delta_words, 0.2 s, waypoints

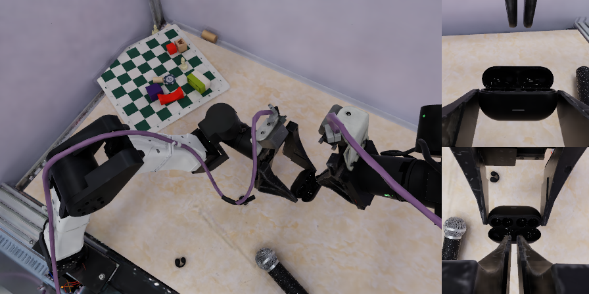R 185 475 149, -58 71 41, 58 0 82, 6. L 165 547 164, 81 -12 -58, -59 -2 -81, 69. Camera 753, 1 92 40, 100 -1 0

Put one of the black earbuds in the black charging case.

R left 40 up 30 near 30 cw 5 tipright 4 open 37 L left 1 near 1 ccw 1 close 41
